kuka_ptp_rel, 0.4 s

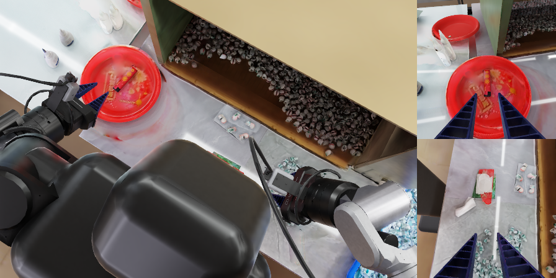R joints -34 -76 45 -129 95 -59 45, 237 -133 112, -7 53 -85, 99 13 0, 34. L joints 59 49 -1 -129 77 -7 131, 214 344 92, 86 -11 -50, -12 -99 0, 35. Camera 87 -45 1139, 15 10 -98, 54 -84 0

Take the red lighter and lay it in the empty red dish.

END
